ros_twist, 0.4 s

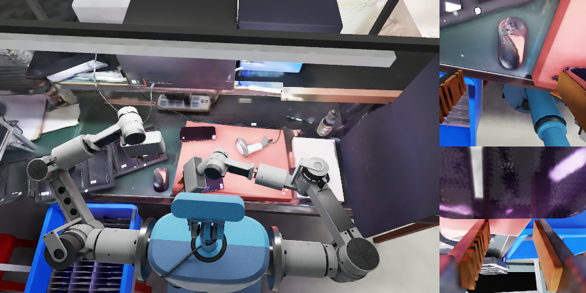R 288 156 74, -14 57 -81, -97 -22 1, 30. L 349 269 214, 1 0 -100, 20 -98 0, 64. Camera -95 -32 1151, 48 3 -88, 6 -100 0

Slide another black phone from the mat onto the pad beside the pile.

right_twist: {linear: {x: 0.005, y: -0.058, z: -0.001}, angular: {x: -0.11, y: -0.04, z: 0.10}}
right_gripper: {position: 0.029}
left_twist: {linear: {x: 0.000, y: 0.000, z: 0.000}, angular: {x: 0.00, y: 0.00, z: 0.00}}
left_gripper: {position: 0.063}
